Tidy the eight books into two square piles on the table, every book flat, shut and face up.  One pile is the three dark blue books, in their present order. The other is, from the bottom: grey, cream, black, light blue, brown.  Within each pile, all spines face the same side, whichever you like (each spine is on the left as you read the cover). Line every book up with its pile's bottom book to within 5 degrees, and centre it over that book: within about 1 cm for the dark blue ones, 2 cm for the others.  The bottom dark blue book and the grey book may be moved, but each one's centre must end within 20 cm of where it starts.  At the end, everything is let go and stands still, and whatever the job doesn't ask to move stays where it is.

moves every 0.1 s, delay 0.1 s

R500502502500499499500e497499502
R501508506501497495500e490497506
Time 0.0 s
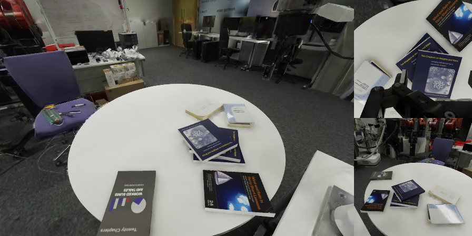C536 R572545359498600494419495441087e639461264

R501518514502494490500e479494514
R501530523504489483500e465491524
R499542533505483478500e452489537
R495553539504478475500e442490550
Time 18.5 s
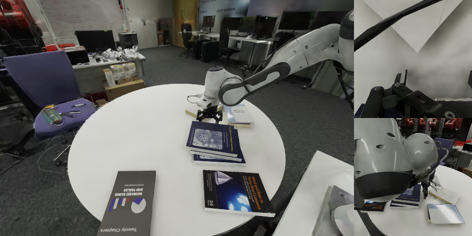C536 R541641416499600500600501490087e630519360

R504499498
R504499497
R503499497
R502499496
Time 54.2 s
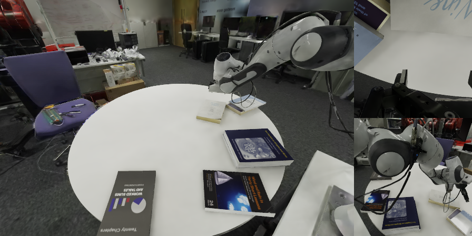C536 R571624490517586549405501532087e606525360

R500549503502506501500
R502532503502504500500
R505515505502503500500
R506507505502503500500
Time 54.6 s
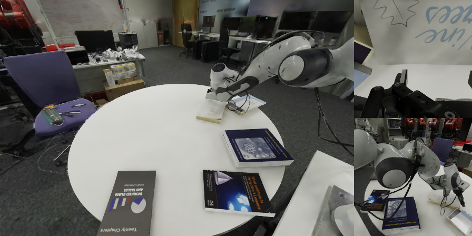C536 R570637490519586548407500537087e603537360

R507506503501503500500
R507509501
R506510499
R504508499
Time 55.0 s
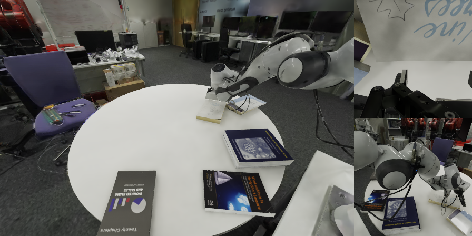C536 R571637491520585549408500538087e603538360

R503505500
R501501500
hold
R500498500
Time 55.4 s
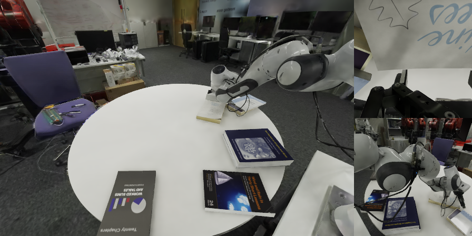C536 R572639491520585548408499539087e603540360

R500498500
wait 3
R498499493
R497499488
R496499481499502500500
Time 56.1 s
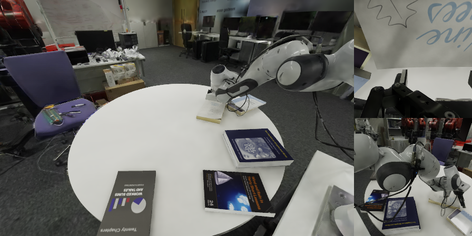C536 R571639491520585548408500540087e603540360

R496498475
R495496470496503501500
R495494466495504502500
R495494459493505503500
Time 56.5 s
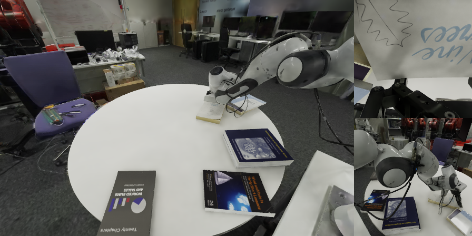C536 R569640486522586547409500542087e602536360

R494495453491506504500
R491497447489507505500
R489497443488508506500
R486497440488508507500
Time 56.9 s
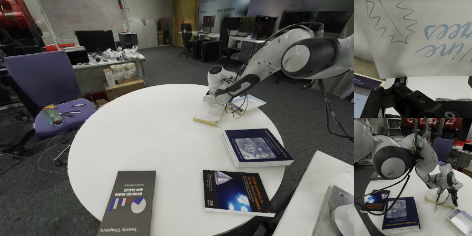C536 R567639478522588541412500547087e601528359

R486497440488508507500
R486496439487509508500
R485496439487509508500
R484495440488510508500
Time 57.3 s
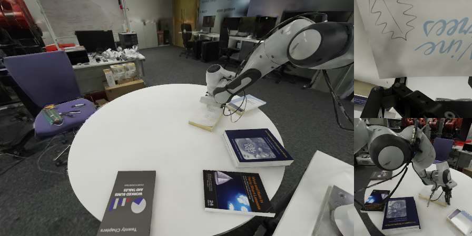C536 R562640465520593532416500554087e601521357

R483495440488510508500
R482495440488510509500
R481494441488510509500
R480494442489511509500
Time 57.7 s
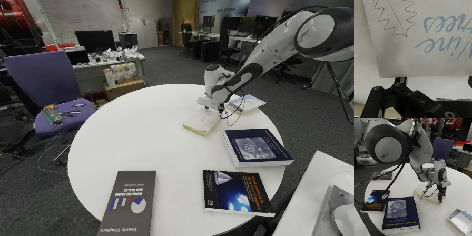C536 R556641452517596521422500562087e601515356

R479493442489511509500
R477493442489512510500
R476493442490512510500
R475492443491513510500
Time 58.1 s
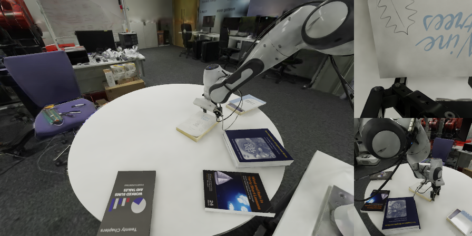C536 R549641439511599511429500570087e602510354

R473491444492514509500
R471491446495514507500
R469490448497515505500
R467491450499515504500
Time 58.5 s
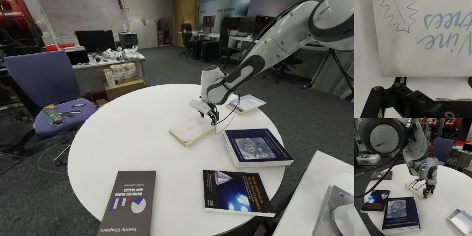C536 R543641427507600503438502578087e602507353

R465490451500515503500
R465490453501516502500
R466491456501516502500
R468491461502516502500
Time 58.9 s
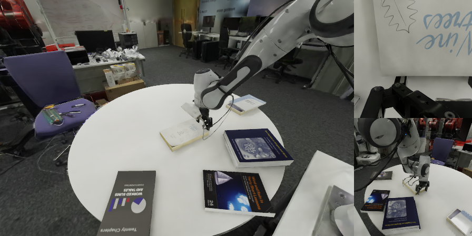C536 R531641412507600502452502587087e596504349

R471492466502515502500
R474492471501513502500
R476493475501512502500
R479493478500511502500
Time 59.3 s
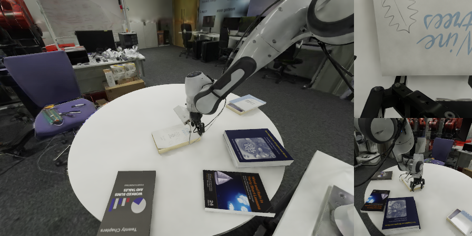C536 R522641404508600502463501593087e590503346

R481493481500510502500
R482493483500509502500
R483493486500508501500
R488492490500506501500
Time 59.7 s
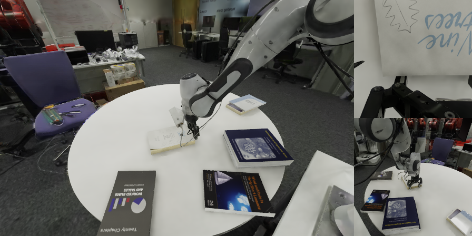C536 R516641398508600502472500596087e586502343

R492491494500504501500
R497491496499503501500
R499492497
R500492497
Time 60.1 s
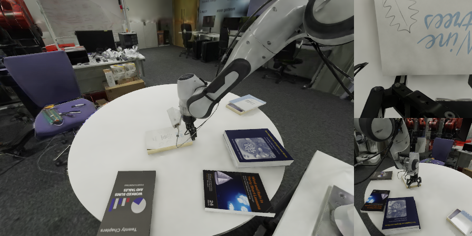C536 R513640397508600502475500597087e585502342

R500493497
R500493496
R500493496
R500495496
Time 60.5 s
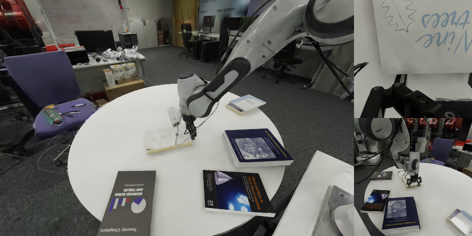C536 R513639397508600502477500597087e585502342

R501497496
R502499497
R502501498
R502501499
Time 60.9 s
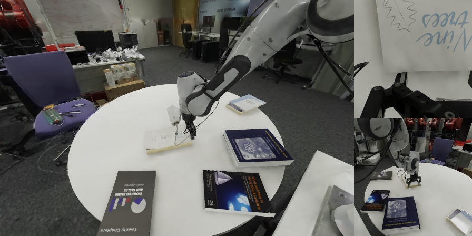C536 R513638396507600501478500598087e585501341

hold
hold
hold
hold
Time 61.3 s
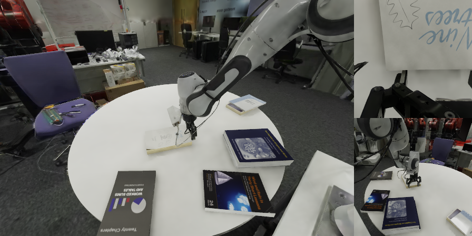C536 R513638396508600501477501597087e585500341

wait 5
R507497503
R516494505
R516473505
R512453503
R492455483500487501500
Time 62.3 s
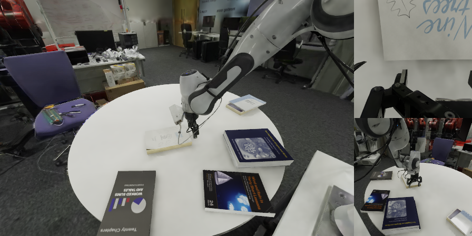C536 R516635398508600501477500597087e586498341

R475465462500474500500
R464481444499464498500
R460491439500459497500
R461496442501457497500
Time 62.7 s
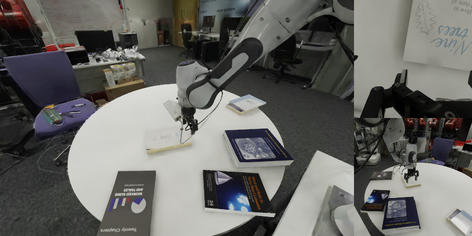C536 R508625388504600503454499589087e587491336

R461496447502456497500
R461496451502456498500
R460496453502456498500
R459498453502456498500
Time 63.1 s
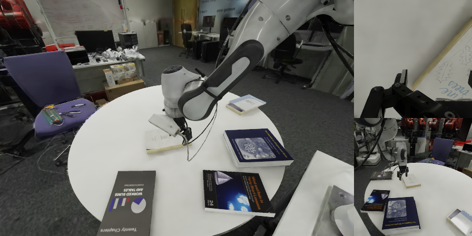C536 R494623370503600505420499560087e583491332

R457501453502456498500
R455503453502456498500
R452505455502456499500
R450505456501457499500
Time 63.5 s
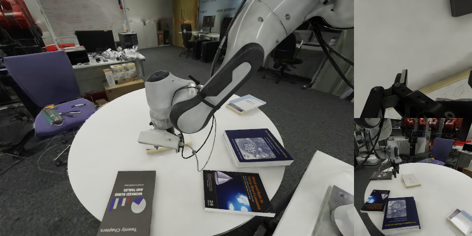C536 R482622352500600506402499518087e579491329

R448505458501457499500
R447505458501457499500
R445505459502457499500
R444505459502458500500
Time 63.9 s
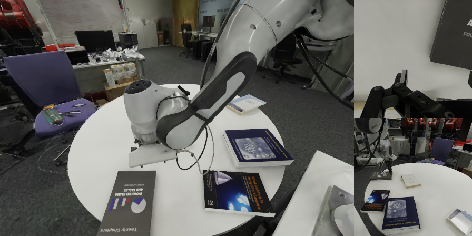C536 R469622335497600506404499473087e573496327

R444505459502458500500
R444506459502458500500
R444507459502458499500
R443510460502458499500
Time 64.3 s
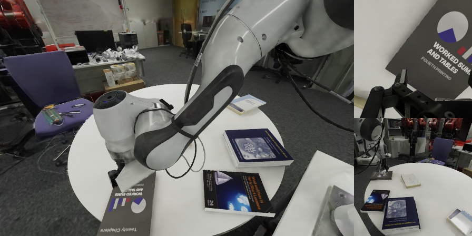C536 R456622318494600504426499433087e565503324

R442512460501459500500
R442514461501459500500
R443515462501460500500
R443516463502460500500
